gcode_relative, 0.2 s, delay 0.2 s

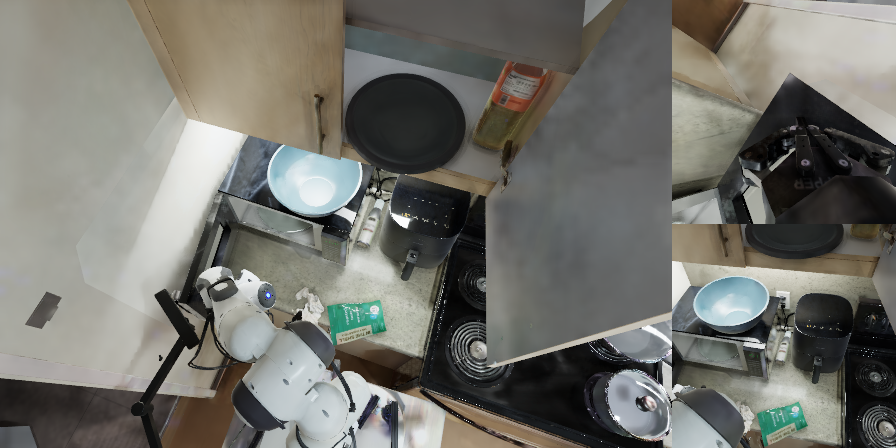R 232 482 127, -5 68 -73, -62 56 55, 1. Camera 17 -13 1474, 41 11 -91, 27 -96 0

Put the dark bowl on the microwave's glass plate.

G91 G1 X7.5 Y-8.6 Z10.2 A-0.6 B-1.2 C-0.1 S0.0
